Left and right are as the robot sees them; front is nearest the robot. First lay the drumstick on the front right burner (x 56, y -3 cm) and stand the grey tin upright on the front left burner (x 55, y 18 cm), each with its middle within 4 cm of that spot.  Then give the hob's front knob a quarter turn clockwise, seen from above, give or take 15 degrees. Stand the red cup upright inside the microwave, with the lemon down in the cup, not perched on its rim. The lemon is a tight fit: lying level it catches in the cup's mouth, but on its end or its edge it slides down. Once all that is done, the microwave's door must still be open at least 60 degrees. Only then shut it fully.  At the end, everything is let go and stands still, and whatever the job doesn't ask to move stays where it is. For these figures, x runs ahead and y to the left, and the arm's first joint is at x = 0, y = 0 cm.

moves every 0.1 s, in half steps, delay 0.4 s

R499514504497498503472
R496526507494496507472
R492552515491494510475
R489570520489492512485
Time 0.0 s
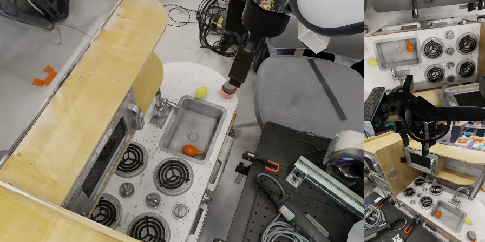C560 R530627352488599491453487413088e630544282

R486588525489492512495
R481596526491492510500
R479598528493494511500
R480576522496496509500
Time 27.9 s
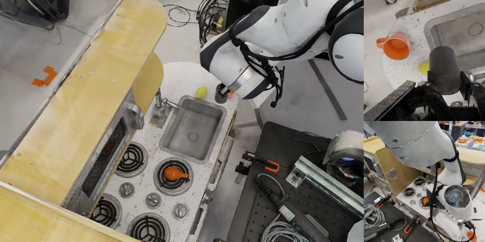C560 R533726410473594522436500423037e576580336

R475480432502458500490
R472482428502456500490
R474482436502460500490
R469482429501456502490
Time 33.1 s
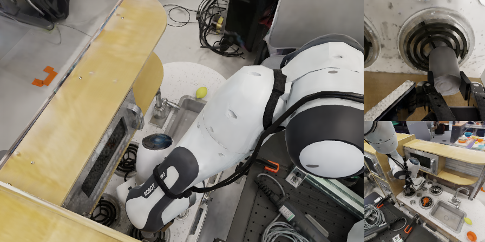C560 R475743300490593464596499470037e549590312

R494502507
R497502505
R499504504
R501502502
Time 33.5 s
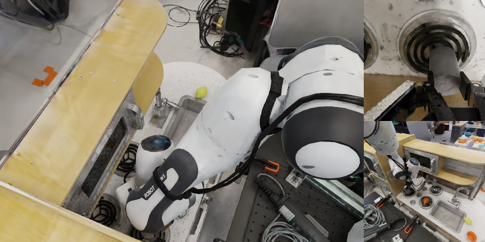C560 R475744301490593465596499471037e549592312

R501502502
hold
hold
hold
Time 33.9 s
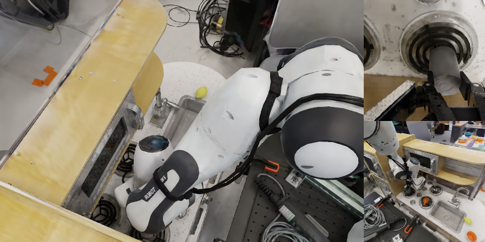C560 R474744301491594466596499472037e549592312

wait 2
R500500498498500501523
R500500498500500502523
R500500500500500500523
R500500500500500500516
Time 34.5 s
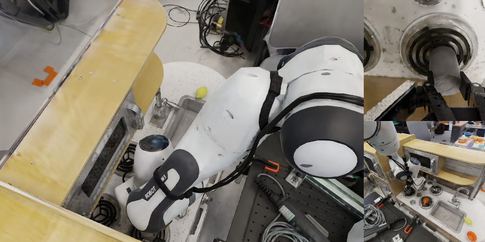C560 R474744302491594466596499472037e549592313

R500498500500498500506
hold
hold
hold
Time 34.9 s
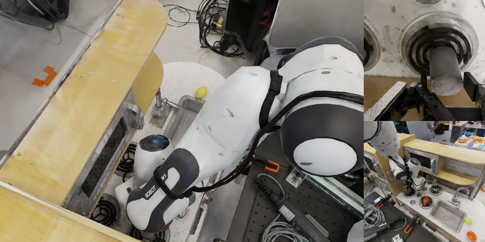C560 R474744301491593465596499471056e549592313

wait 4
R504478507504494501500
R507458516510490502500
R528434537514486501500
R551414555516484502500
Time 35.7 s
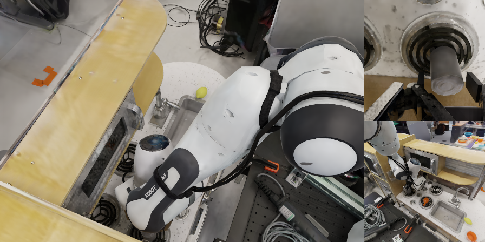C560 R474744301491593465596499472059e549592313

R580430562516484500500
R601452561515484499500
R612476555513486499500
R610498555513488499500
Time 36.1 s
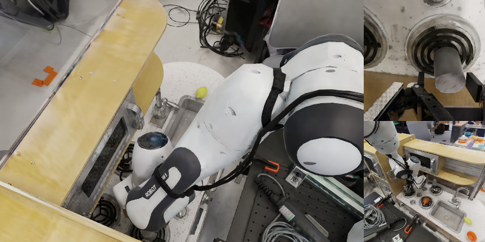C560 R473741304490594468597502476059e550590313

R607512554512488501500
R599518550514488501500
R573536531514488501472
R550548516514488503472
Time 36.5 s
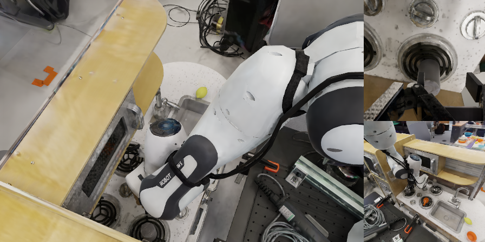C560 R484736313492596473599504484059e555582313

R528556502512488503476
R515550497510492502486
R507548496508494502495
R499542498508496502500
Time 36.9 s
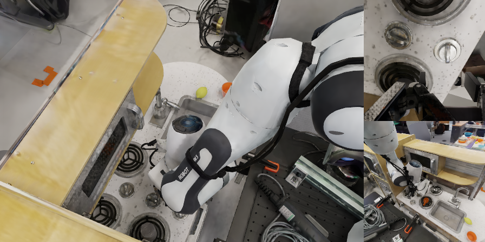C560 R496741320493597478599505491051e557582316

R494538501508496502500
R493532504506498501500
R494530507e488528506
R496528507
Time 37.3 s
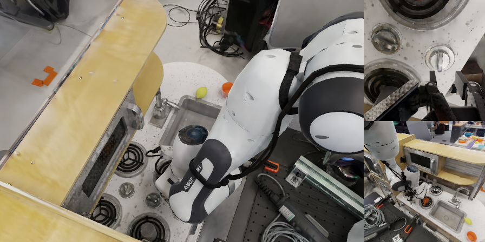C560 R499747319494598481600505495031e555586317

R496526507
R496526507
R496526507
R496522507
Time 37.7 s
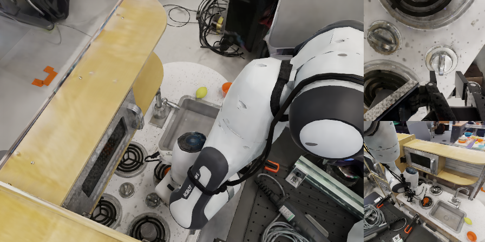C560 R498751318494598483600506498031e553589317

R496518507
R496512507
R498508508
R498506508
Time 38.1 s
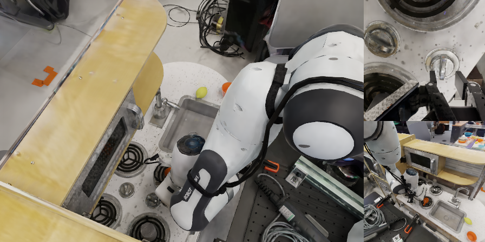C560 R498754317494598483600506499031e552591318

R499504506
R501504506
R501504504
hold
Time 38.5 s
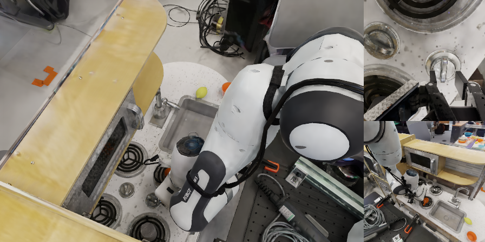C560 R498755317494598483600506499031e551593318

hold
hold
hold
hold
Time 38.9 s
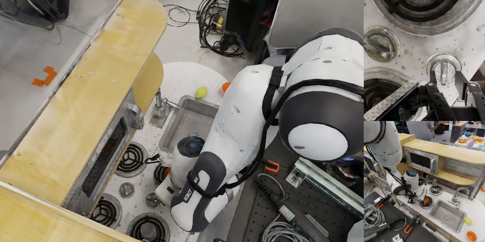C560 R498756318493598484600506497031e551593318

R500500500500498500468
R500500498500498500468
R500500498500500500472
R500500498500500500481
R502500499500500500491
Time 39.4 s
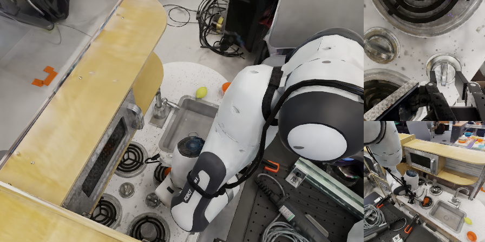C560 R498756318493599484600506497030e551593318

R504498499500500500491
R504498499500500500491
hold
hold
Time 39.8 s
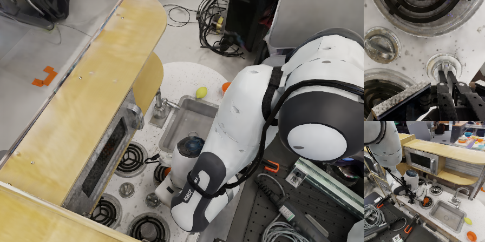C560 R498756318493599484600506497008e551593318

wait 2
R504498499496544493491
R504498499493590486491
R504498499490626479491
R504500499489644477491
R504500499487650474491
R504500499488652473491
R504500499488650473491
R507500497486650472491e478496437
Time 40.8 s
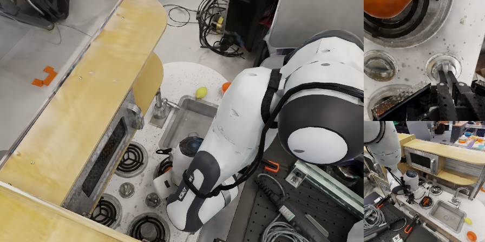C560 R498756319492598484590500456008e550593316

R507500497488606481491e486496456
R507498497491562488491
R507498497491530494491
R507498497493516496491
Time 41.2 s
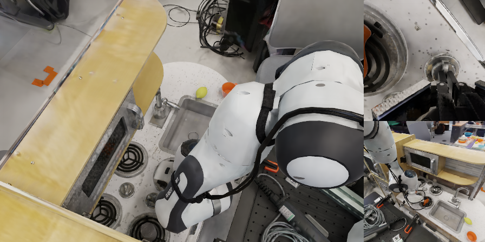C560 R498756319492599485533489406008e547593309

R507498497495508497491
R507498497495506497491
R507498497495504497491
R507498497
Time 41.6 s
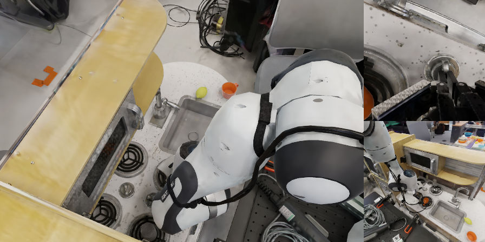C560 R498756319492599486500486401008e546593305

R505498497
R505498497
R507498497
R507498497
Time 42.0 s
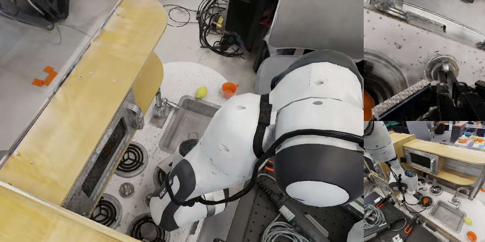C560 R498756319492598484496484401008e545593305

R505498497
R507498497500498500521
R507498497500498500521
R505498497500498500521
